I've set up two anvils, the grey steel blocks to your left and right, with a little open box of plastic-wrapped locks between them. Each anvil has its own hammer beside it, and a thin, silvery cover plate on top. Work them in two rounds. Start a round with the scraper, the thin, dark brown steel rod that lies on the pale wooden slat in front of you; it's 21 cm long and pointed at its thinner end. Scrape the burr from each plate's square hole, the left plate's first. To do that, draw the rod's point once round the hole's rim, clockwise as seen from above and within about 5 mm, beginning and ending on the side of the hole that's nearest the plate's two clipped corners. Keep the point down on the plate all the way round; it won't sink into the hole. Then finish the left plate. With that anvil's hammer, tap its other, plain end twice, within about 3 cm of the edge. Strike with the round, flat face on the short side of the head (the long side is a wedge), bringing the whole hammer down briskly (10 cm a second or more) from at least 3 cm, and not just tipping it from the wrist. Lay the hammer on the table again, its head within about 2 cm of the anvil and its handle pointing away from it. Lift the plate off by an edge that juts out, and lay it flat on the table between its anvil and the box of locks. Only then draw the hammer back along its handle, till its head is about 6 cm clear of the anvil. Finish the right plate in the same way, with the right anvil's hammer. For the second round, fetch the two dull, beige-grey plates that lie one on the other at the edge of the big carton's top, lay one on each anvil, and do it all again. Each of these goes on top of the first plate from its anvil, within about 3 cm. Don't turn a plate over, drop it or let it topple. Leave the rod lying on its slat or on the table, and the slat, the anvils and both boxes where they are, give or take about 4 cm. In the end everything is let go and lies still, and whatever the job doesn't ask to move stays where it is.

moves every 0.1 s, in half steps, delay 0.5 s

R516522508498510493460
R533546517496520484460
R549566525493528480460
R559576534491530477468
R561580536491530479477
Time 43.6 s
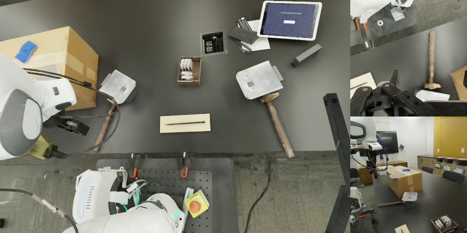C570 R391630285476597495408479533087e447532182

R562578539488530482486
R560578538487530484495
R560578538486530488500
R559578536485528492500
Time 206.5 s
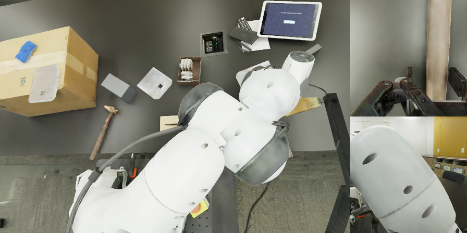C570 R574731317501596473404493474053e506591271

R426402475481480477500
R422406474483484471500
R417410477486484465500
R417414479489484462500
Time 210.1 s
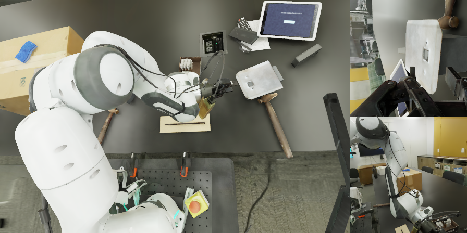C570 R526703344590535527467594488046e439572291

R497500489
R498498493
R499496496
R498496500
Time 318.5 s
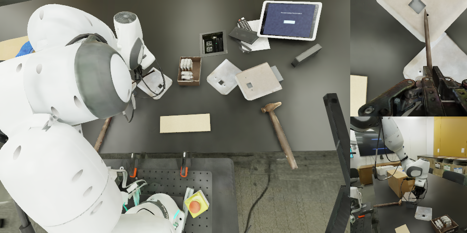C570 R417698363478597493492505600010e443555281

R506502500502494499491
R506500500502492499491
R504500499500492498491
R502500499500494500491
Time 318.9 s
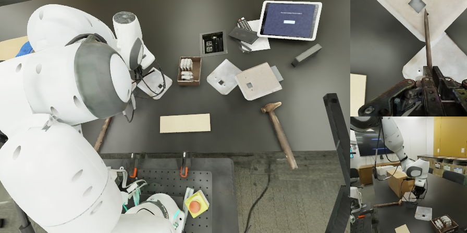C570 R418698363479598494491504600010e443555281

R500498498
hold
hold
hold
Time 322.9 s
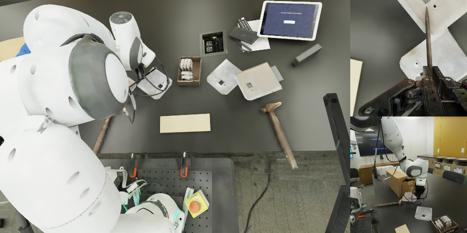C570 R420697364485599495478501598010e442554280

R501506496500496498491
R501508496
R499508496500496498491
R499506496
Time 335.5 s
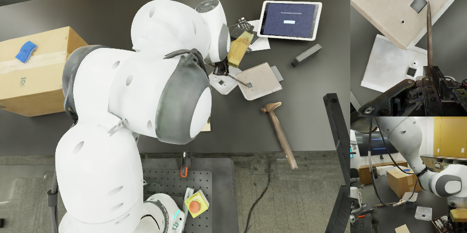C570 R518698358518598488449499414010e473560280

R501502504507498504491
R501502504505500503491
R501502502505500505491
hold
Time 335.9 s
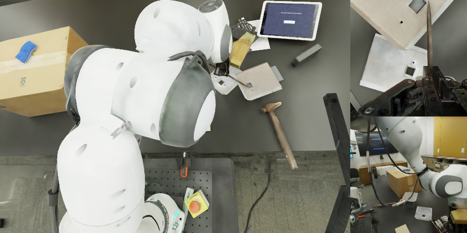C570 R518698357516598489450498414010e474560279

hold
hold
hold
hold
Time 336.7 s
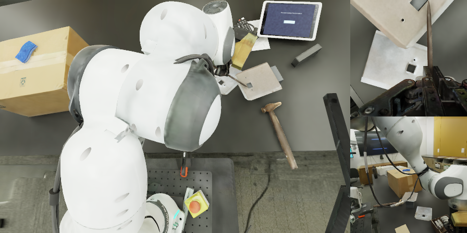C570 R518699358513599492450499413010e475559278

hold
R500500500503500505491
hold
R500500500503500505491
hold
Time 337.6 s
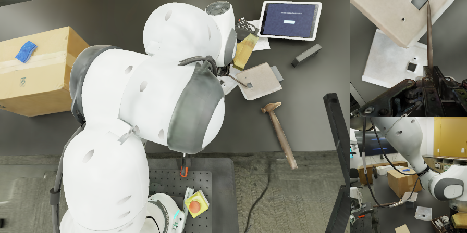C570 R518699358510599494450500413010e477559277

hold
R496502501501498504491
R496504501
R495506503501496502491
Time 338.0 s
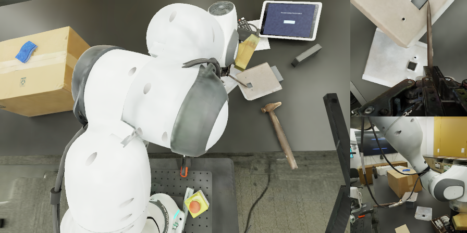C570 R519698358509599495450500413010e478559276

R493504502
R495504503501496502491
R495504503
R497502503501496502491
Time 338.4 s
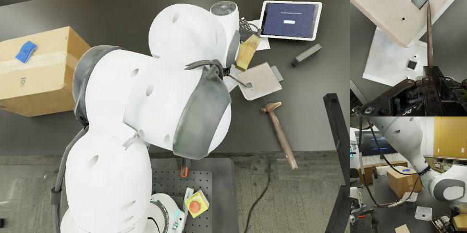C570 R519698357507600496450500413010e479559276

R499502504
R499502504
R500502502501496502491
R499502504
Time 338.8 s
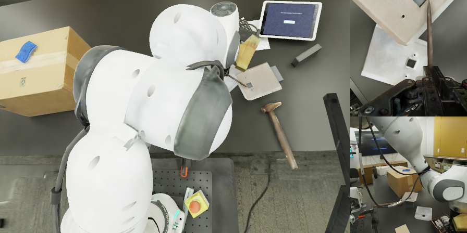C570 R518698358506600496452499412010e479559276

R499502504
R499502504501496502491
R499502504
R499502504502496500491
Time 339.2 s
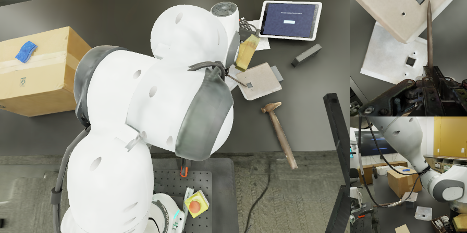C570 R517698358505600497453499412010e479559275

R500504502502496500491
R499504504
R500502502500496502491
R499502504501496502491
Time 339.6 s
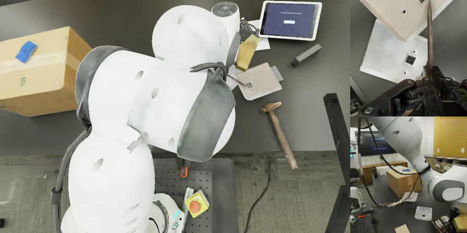C570 R517698358504600497455499411010e480559275

hold
R500502502501496502491
R500504502
R497504503500496502491
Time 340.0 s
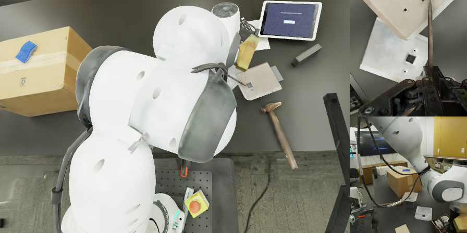C570 R516698358503600498457500410010e480559275

R497504503501496502491
R497504503
R497504503501496502491
R498504501
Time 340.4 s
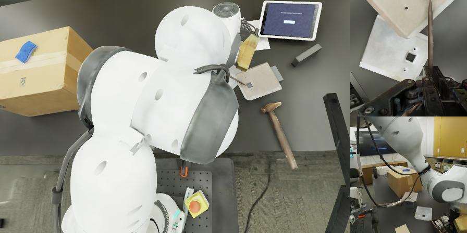C570 R516698358502600498458500409010e481559275

R499504504501496502491
R500504502
R500504502501496502491
R501502502501494502491
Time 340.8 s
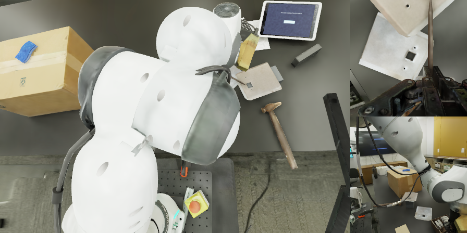C570 R516698359502600499460500408010e481559274

hold
R504502501
R504502501501496502491
R506500500
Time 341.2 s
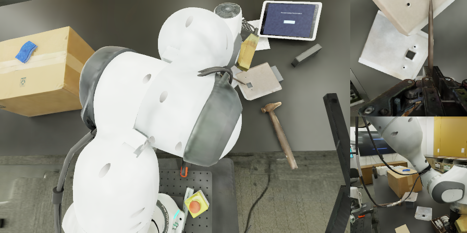C570 R516698359500600500462500408010e482559274

R506500500
R506500500
R505500497500498500491
R505498497
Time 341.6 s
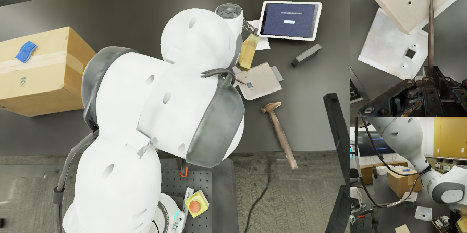C570 R515699359499600500464500407010e483559274

R507498498500496502491
R505498497
R505498497
R504498499
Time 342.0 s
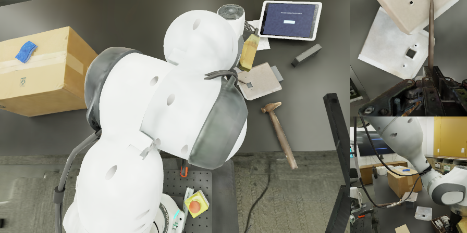C570 R516699359499600501465500407010e483559273

R502498499500498502491
hold
R502498500500496502491
R502498499
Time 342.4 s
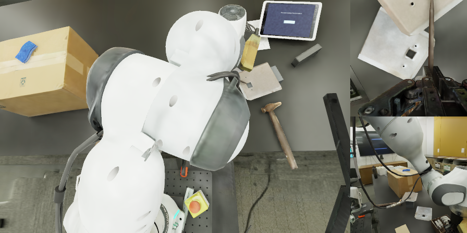C570 R517699358498600501466500406010e484559273

hold
R502498499500498502491
hold
R502498499501498502491
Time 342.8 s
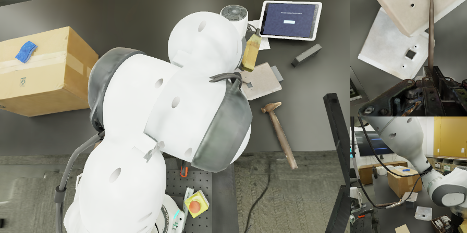C570 R517699358497600502467501406010e485559273

hold
R502500499500496502491
R502500499
R502500499500496502491
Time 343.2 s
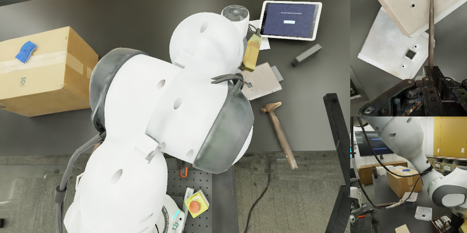C570 R517699358497600502468501405010e485559272

hold
R503500497
R503500497500498502491
R503500497
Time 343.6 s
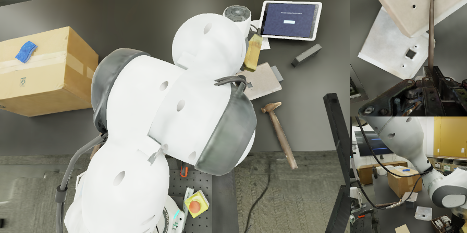C570 R518699358496600502469501405010e486559272

hold
hold
hold
hold
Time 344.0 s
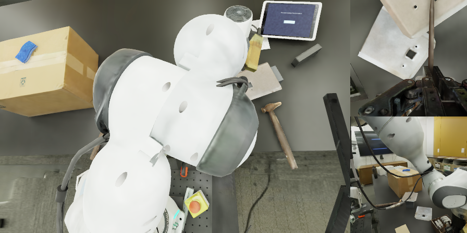C570 R518699358495600503471501404010e486559272

hold
R499498498500498502491
R500500498
R501500496
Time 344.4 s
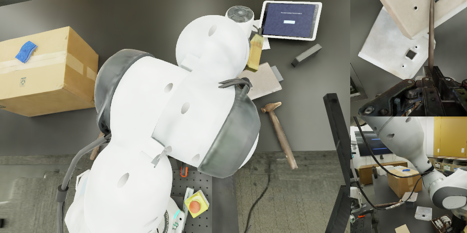C570 R519699358495600503471501404010e487560271

R500500498502498500491
R503500497
R503500497502496500491
hold
R503500497
R502500499502498500491
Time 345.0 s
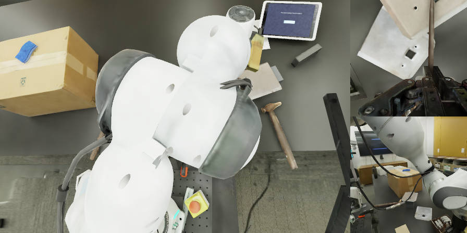C570 R519699358494600503472501404010e487560271

hold
R500500498501500502491
R500500498
R502500499501502502491
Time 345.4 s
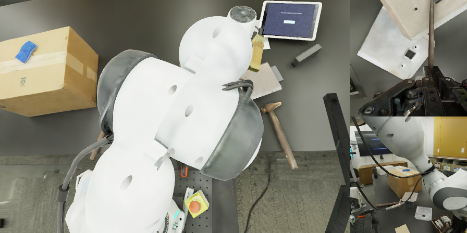C570 R519699357494600503473501404010e488560271

R503502497
R503502497501504502491
R503502497
R503504495501504502491
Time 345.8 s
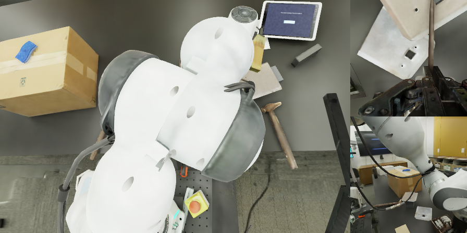C570 R519699357493600504473502404010e488560270

R503504495
R503504495501504502491
R503504497501506502491
R503504497501506502491
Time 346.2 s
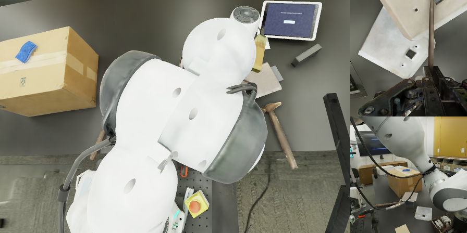C570 R520698357492600504472502404010e489560270

R503504497
R503504497501504502491
hold
R502502499501506502491
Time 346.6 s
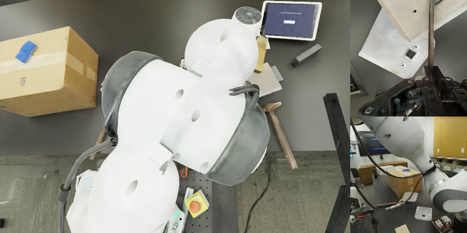C570 R520699357491599505470502405010e490560269

hold
R502502499
R502502499502504500491
R502502499501506502491
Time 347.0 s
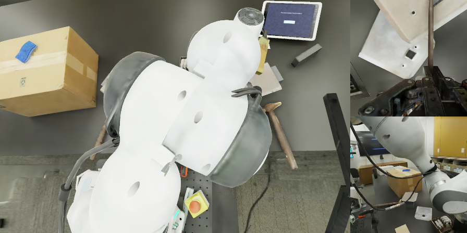C570 R521699357489599505469502405010e490560269

R502502499501506502491
R503502497501506502491
R503502497
R502502499502504500491
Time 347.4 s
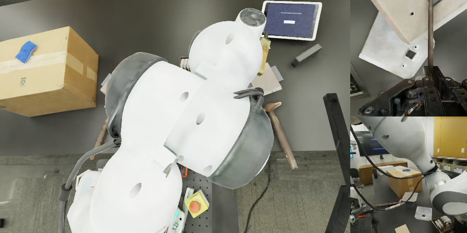C570 R521699357489599506467502405010e491560269

R502500499502504500491
R500500498501504502491
hold
R500500498501504502491
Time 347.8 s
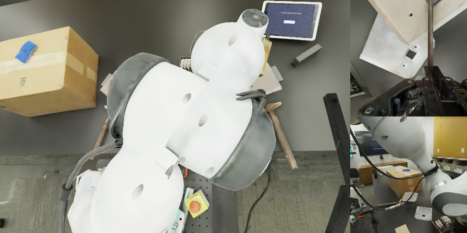C570 R521699356488599507465502406010e491560268

R500500498
R502498499501504502491
hold
R503500497500504502491
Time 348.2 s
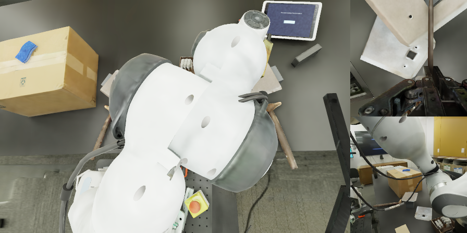C570 R522699356487599508464502407010e492560268

hold
R502500500500504502491
R502498500
R502498500501506502491
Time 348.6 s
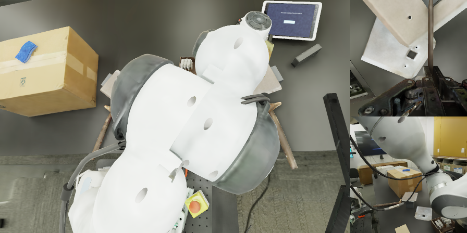C570 R522699356486599509462503408010e492560268

R502500499501506502491
R502500500501506502491
hold
R500500502500504502491
